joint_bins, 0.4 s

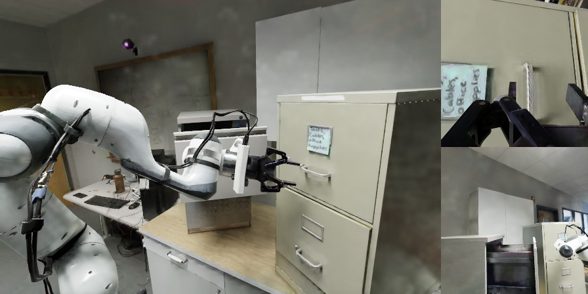R joints -18 -24 -12 -140 -112 136 24, 447 -387 538, 37 -92 -15, -15 10 -98, 60. Camera -197 -536 781, 82 52 -23, 53 -85 -5

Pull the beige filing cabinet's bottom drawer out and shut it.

130 128 126 128 128 127 128 175
